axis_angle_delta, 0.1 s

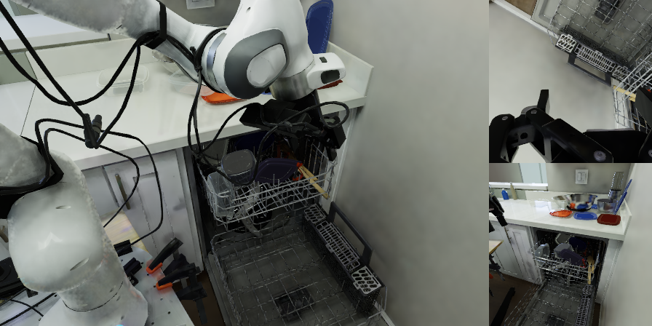R 478 -77 131, 30 -15 -94, -20 96 -22, 88. Camera 50 -420 547, 45 63 -64, 81 -59 -1

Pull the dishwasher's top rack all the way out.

position: 0.9 1.4 -2.0; rotation: 0.74 0.34 -0.58 3.1
